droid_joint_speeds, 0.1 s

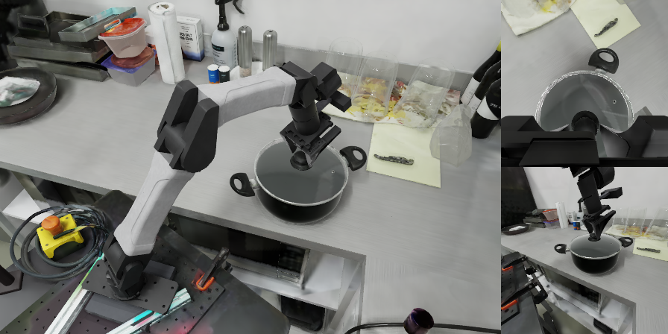R joints -35 130 120 -58 0 0, 401 -284 153, 31 -22 -93, -58 -81 1, 61. Camera -228 -339 787, 65 20 -74, 29 -96 0

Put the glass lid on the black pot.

[0.00, 0.00, 0.31, -0.32, -0.02, 0.00, 0.00]
